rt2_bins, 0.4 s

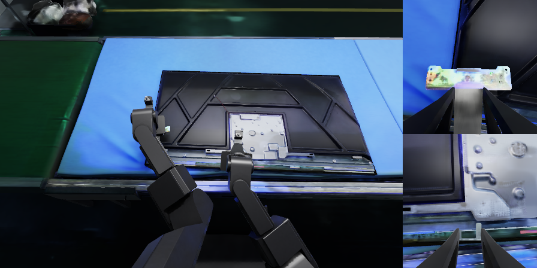R 425 -18 97, 50 -4 -87, -8 -100 0, 27. L 519 285 126, 25 4 -97, 12 -99 -1, 37. Camera 141 98 806, 48 1 -88, 1 -100 0

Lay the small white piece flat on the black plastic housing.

0 128 128 128 128 128 128 190 128 128 128 128 128 128 167
